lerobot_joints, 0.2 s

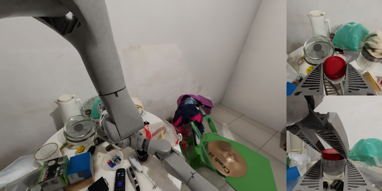R joints -40 -11 -37 -82 15 6 34, 506 243 152, 37 93 0, 93 -37 0, 69. L joints -84 -10 148 -137 124 -65 12, 503 245 188, 61 47 -64, 61 -80 0, 70. Base. Camera 42 23 642, 87 0 -50, 0 -100 -1
{"right_j1.pos": -40.4, "right_j2.pos": -11.1, "right_j3.pos": -37.5, "right_j4.pos": -82.4, "right_j5.pos": 14.8, "right_j6.pos": 6.3, "right_j7.pos": 33.6, "right_grip.pos": 58, "left_j1.pos": -83.8, "left_j2.pos": -9.8, "left_j3.pos": 148.5, "left_j4.pos": -136.8, "left_j5.pos": 123.9, "left_j6.pos": -64.9, "left_j7.pos": 12.3, "left_grip.pos": 58, "forward.pos": 0.0, "left.pos": 0.0, "turn_left.pos": 0.0}

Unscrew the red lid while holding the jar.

{"right_j1.pos": -40.4, "right_j2.pos": -11.1, "right_j3.pos": -37.5, "right_j4.pos": -82.4, "right_j5.pos": 14.8, "right_j6.pos": 6.3, "right_j7.pos": 33.6, "right_grip.pos": 24, "left_j1.pos": -83.8, "left_j2.pos": -9.8, "left_j3.pos": 148.5, "left_j4.pos": -136.8, "left_j5.pos": 123.9, "left_j6.pos": -64.9, "left_j7.pos": 12.3, "left_grip.pos": 54, "forward.pos": -0.2, "left.pos": -0.1, "turn_left.pos": 0.0}
